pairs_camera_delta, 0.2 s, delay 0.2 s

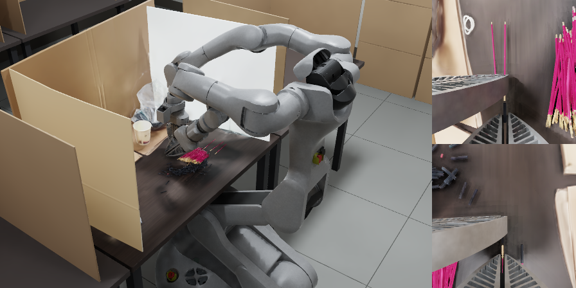R -170 10 2121, -6 87 49, -80 -33 49, 1. L -192 34 2085, -60 41 69, 55 83 -2, 3. Camera 1230, 0 -83 -56

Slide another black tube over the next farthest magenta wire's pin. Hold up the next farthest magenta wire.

R: position x=+0 y=+0 z=+0 grip=-1 | L: position x=+2 y=-1 z=+2 grip=-3
